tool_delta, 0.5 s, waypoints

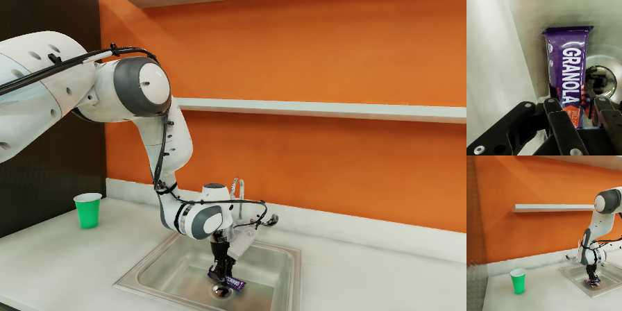R 5 550 698, 16 99 7, -51 14 -85, 29. Camera 456, 1 17 99, 100 -5 0

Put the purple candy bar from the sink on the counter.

R484557380499500500471
